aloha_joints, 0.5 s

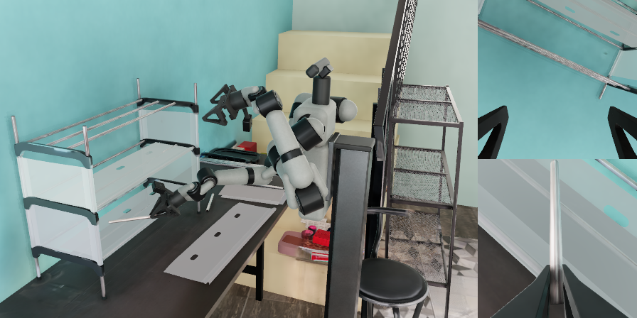R joints 4 -31 -41 -69 -32 41 4, 520 259 143, 72 40 -56, 61 -75 25, 10. L joints 38 64 126 -140 16 -49 -73, 276 269 564, 93 -2 -37, -14 91 -39, 89. Camera -382 1612 943, 36 -87 -34, -92 -38 0
[0.665, 1.116, 2.195, -2.451, 0.285, -0.852, -1.279, 0.99, 0.066, -0.544, -0.719, -1.211, -0.554, 0.716, 0.064, 0.11]

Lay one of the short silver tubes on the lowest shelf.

[0.665, 1.116, 2.195, -2.451, 0.285, -0.852, -1.279, 0.99, 0.062, -0.557, -0.706, -1.200, -0.556, 0.711, 0.072, 0.00]
